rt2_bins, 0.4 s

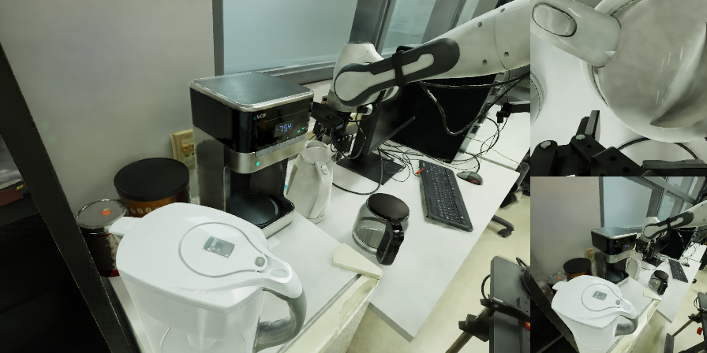R 723 -269 225, 6 -1 -100, 94 -34 6, 87. Camera 432 517 653, 46 -69 -55, -80 -59 7

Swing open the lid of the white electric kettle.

0 123 136 146 128 127 128 1
